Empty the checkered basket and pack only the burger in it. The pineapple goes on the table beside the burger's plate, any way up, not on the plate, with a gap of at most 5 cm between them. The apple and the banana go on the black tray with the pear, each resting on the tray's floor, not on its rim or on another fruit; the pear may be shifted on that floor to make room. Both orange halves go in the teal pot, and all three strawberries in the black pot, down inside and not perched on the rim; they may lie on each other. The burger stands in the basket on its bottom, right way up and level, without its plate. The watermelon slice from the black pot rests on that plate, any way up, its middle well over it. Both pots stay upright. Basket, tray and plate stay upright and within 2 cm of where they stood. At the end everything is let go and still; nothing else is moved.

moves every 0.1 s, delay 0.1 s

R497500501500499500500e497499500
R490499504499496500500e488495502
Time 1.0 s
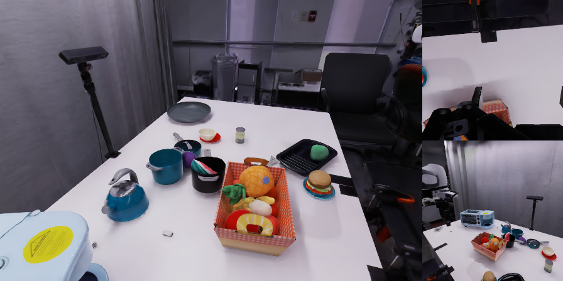C531 R581556313500600499461499408089e694450317

R478499508498491500500e474490504
R462499516497485501500e457484507
R447502527497481501500e438480511
R435507538497477500500e421479515
R427515549498475500500e408481520
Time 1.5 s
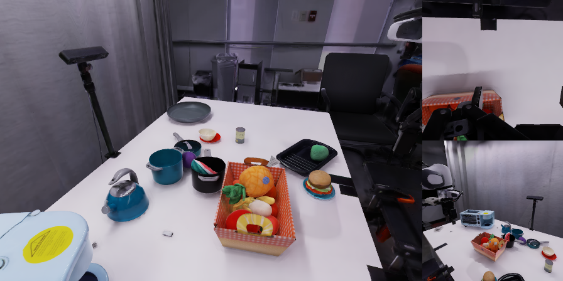C531 R573555317498600496474496403089e686447319

R423525561498473500500e399487525
R423534571500472500500e394495530
R427543580501472499500e395503533
R433549585502473499500e399512535
R442552586503474499500e407519535
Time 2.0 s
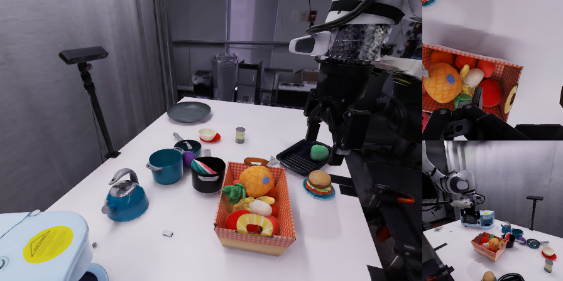C531 R548566344497600495510495401089e654444329

R452552583505476499500e419524533
R462548573505479498500e432525529
R471539559504482498500e447523524
R478526541503487499500e464518517
R484513524503491500500e479511510
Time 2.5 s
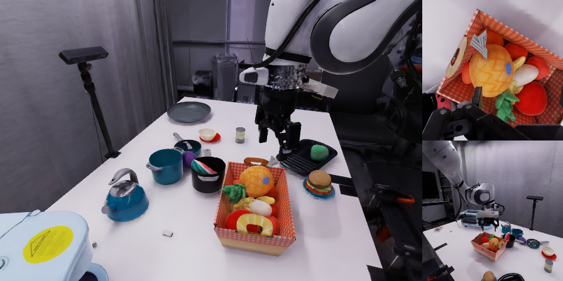C531 R537582369500600498531498405089e632450339

R489504513502494501500
R493498507502496501500
R495497505501497501500
R496497504
R497498504
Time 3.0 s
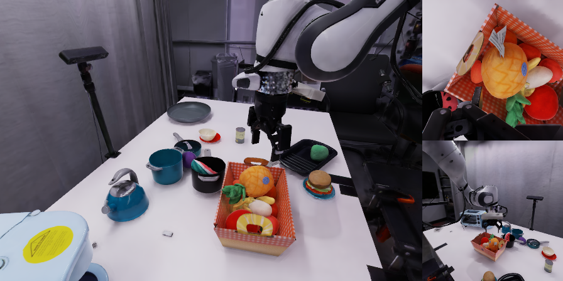C531 R535584372500600499536499407089e627452341

R498498504
R499499503
hold
hold
hold
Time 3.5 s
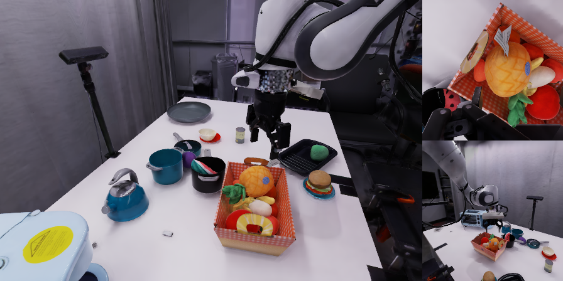C531 R534584374500600500537500407089e627453341

hold
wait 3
R497514501500502500500
R494528502500503500500
R494542502500505500500
R494550502500506499500
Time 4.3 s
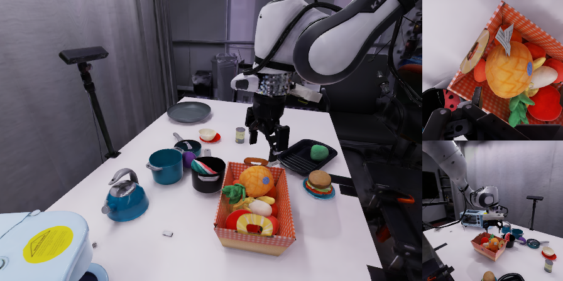C531 R534589374499600500537500407089e624455343

R494553502500506499500
R495552502500505499500
R496547502500504500500
R496534502500504500500
R498526501500504500500
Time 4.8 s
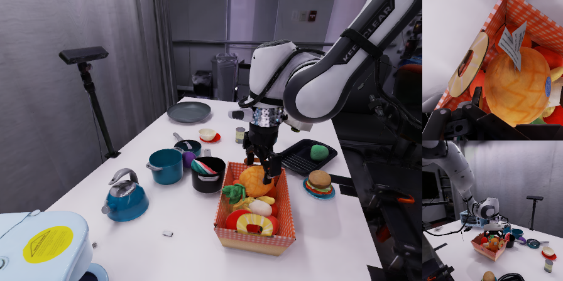C531 R533608374500600500535499406089e614462346

R498521501500504500500
R499513500501503500500
R500508500501503500500
R500504500501503500500
R499501500500503500500
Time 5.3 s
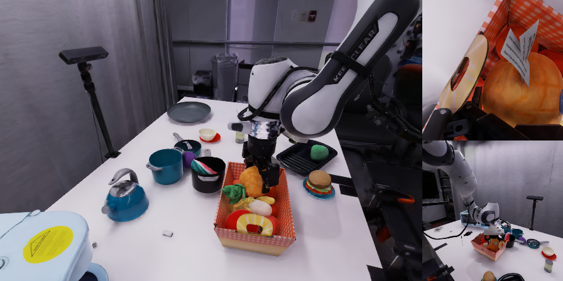C531 R533613374500600500534500406089e611465347

R499500500500503500500
R499501500500503500500
R500501500500503500500
hold
R500501500500502500460
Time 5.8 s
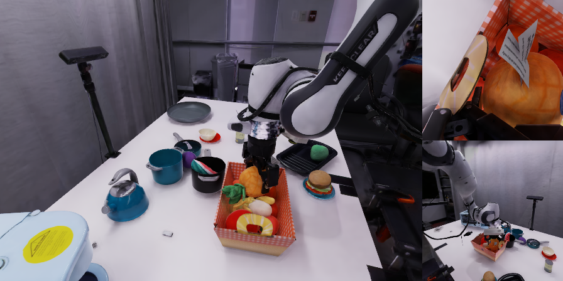C531 R533613374500600500533500406089e610465348

R500501500500501500460
R500500500500501500460
R501500499500501500460
R501500499500500500460
R502499499500500500460
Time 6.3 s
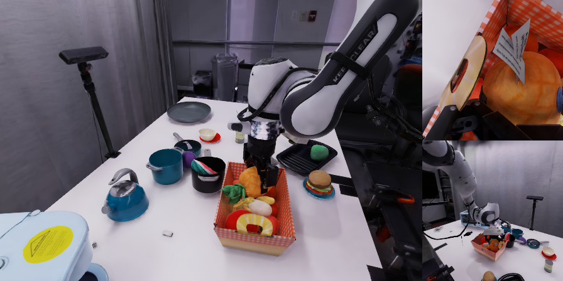C531 R533613374500600500532500405076e610465348

R503493499
R504487498
R502482499
R500476499
R501478499
R503481498
R505486497
